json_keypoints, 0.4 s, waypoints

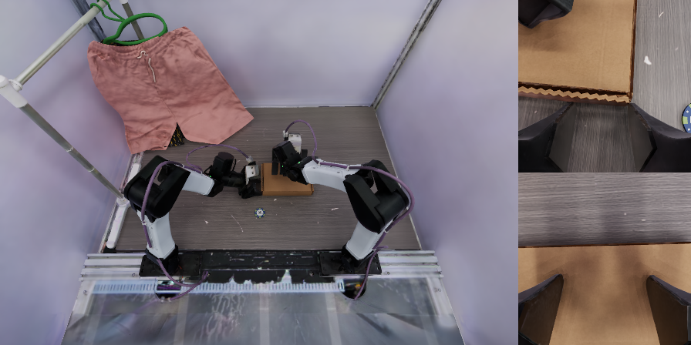R 365 -117 49, 70 -3 -72, -3 -100 1, 77. L 290 0 25, 8 -91 -41, -100 -9 0, 50. Camera -116 -7 855, 49 1 -87, -1 -100 -1
{"right": {"points": [281.2, -113.1, 135.3, 366.4, -68.1, 48.8, 363.0, -165.1, 49.5]}, "left": {"points": [280.4, 108.7, 74.2, 255.4, -3.3, 24.6, 325.5, 3.2, 24.5]}}

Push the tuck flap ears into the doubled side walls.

{"right": {"points": [276.2, -117.2, 130.0, 355.5, -69.1, 39.6, 354.6, -166.8, 39.7]}, "left": {"points": [281.6, 107.5, 73.3, 256.8, -4.5, 23.7, 326.3, 2.1, 23.4]}}
